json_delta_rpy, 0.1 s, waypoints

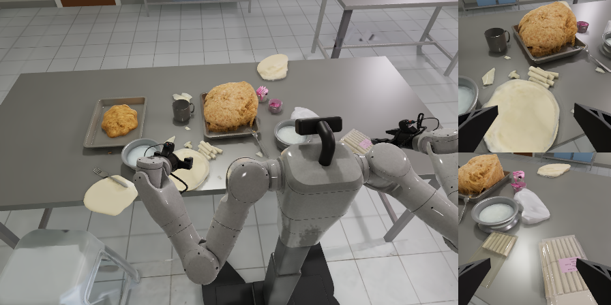R 271 -398 237, 76 35 -55, 41 -91 0, 89. L 257 423 237, 76 -30 -58, -36 -93 1, 90. Camera -529 318 1125, 66 -7 -75, -11 -99 0

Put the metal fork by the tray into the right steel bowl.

{"right": {"position": {"x": 41.6, "y": 25.0, "z": 7.6}, "rotation": {"roll": 0.7, "pitch": -3.3, "yaw": 4.1}}}
